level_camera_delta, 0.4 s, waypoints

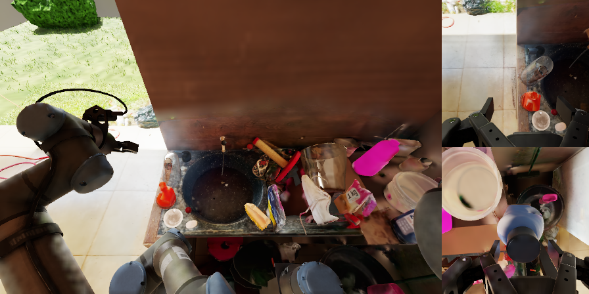R 842 596 252, 0 100 0, -8 0 -100, 70. L -360 491 411, -2 87 48, 100 2 0, 88. Camera 911, -1 75 66, 100 1 0

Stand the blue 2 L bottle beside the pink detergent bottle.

R500514500500500500496
